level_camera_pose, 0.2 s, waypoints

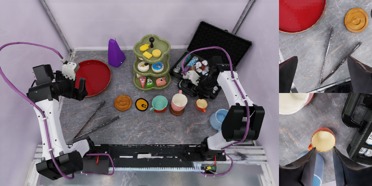R 303 819 445, -31 94 15, 39 -1 92, 30. L -317 683 409, 25 71 66, 94 0 -35, 86. Camera 954, -3 87 49, 100 3 0
R576705361469594515539499592030 L421671352525571566594500465086

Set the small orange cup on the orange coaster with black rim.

R579707362462592513543505590030 L421671352525571566594500465087
